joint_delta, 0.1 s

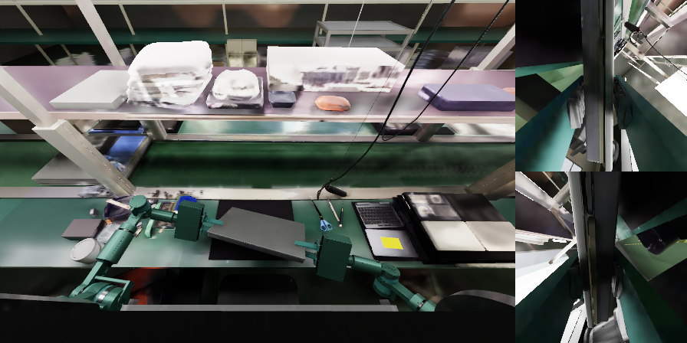R joints -124 72 82 -98 122 51 4, 242 -146 167, 27 96 -8, -61 11 -79, 23. L joints 73 89 -98 -71 -78 89 -34, 327 162 150, -12 -97 -21, 57 -24 78, 26. Torso joints 14. Base. Camera 60 1 821, 64 0 -77, 0 -100 0

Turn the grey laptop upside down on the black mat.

R547474492536529532555477 L527513480456495474425484 B500500500
